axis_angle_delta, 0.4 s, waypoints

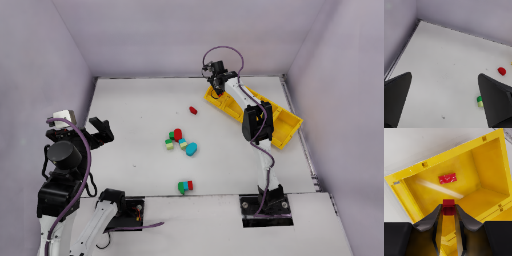R 573 -161 93, 64 -2 -77, 40 -85 35, 14. L 190 323 367, 98 16 -13, 18 -97 18, 95. Camera -171 6 947, 51 -1 -86, -2 -100 0

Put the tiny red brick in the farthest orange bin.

right position: 3.6 -1.3 -4.5; rotation: -0.60 -0.76 -0.23 4.4; gripper: 0.0
left position: 0.0 0.0 0.0
